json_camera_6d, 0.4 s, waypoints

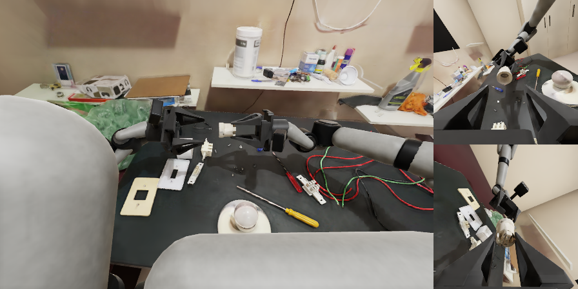R 49 -39 468, -100 0 0, 0 -94 -34, 35. L -45 -36 463, 100 -1 1, 1 91 -41, 67. Base. Camera 487, 0 -70 -71
{"right": {"position": [0.049, -0.039, 0.468], "rotation": [0.002, 0.343, -0.939, -0.003, -0.939, -0.343], "gripper": 0.035}, "left": {"position": [-0.045, -0.036, 0.463], "rotation": [0.002, -0.415, -0.910, 0.015, 0.910, -0.415], "gripper": 0.067}, "base": [0.000, 0.000, 0.000]}

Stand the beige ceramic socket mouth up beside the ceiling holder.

{"right": {"position": [0.049, -0.040, 0.468], "rotation": [0.002, 0.347, -0.938, -0.003, -0.938, -0.347], "gripper": 0.029}, "left": {"position": [0.006, -0.040, 0.472], "rotation": [0.009, -0.418, -0.909, 0.017, 0.909, -0.417], "gripper": 0.067}, "base": [0.000, 0.000, 0.000]}
